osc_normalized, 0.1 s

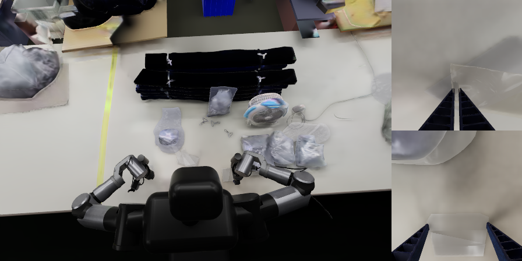R 219 -265 12, 0 0 -100, -100 -3 0, 84. L 253 264 17, 0 0 -100, 52 85 0, 8. Camera 20 -28 1292, 37 -2 -93, -6 -100 -1

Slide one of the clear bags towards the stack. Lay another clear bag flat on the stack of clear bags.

[0.004, 0.007, 0.043, 0.000, 0.000, 0.000, -0.49, 0.000, 0.000, 0.000, 0.000, 0.000, 0.000, 1.00]
